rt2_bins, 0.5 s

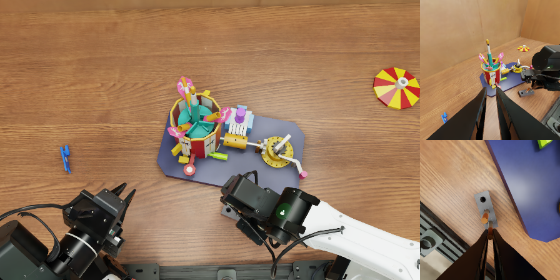R 130 -59 71, 11 13 -98, 76 -65 0, 8. L 147 177 291, 80 -48 -36, -55 -83 -12, 17. Camera 30 36 886, 33 -1 -94, -2 -100 0

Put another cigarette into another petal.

0 127 125 165 127 129 127 255 154 108 107 86 160 128 210
